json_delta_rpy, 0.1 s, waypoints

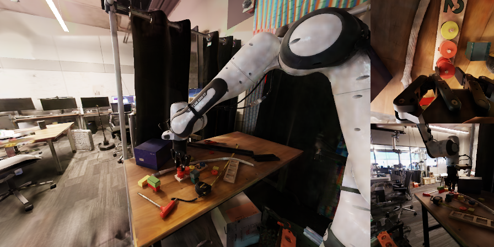R 589 92 67, 0 1 -100, -100 2 0, 35. Camera 135 471 457, 71 -66 -24, -69 -72 -3

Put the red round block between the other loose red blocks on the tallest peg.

{"arm": {"position": {"x": -0.2, "y": -0.1, "z": -9.3}, "rotation": {"roll": -0.3, "pitch": 0.3, "yaw": -0.1}, "grip": 0.00}}
